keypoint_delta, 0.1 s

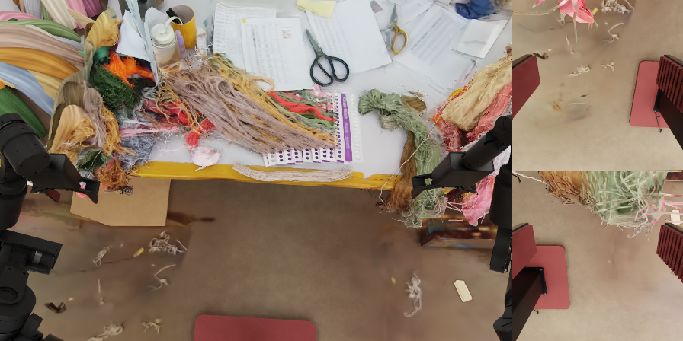R 480 1043 385, -1 100 0, 100 1 -6, 86. L -434 1030 366, -2 100 -2, 100 2 -2, 86. Camera 1133, 2 92 40, 100 -2 0

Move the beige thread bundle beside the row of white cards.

R495499503498499502498501495 L500500500
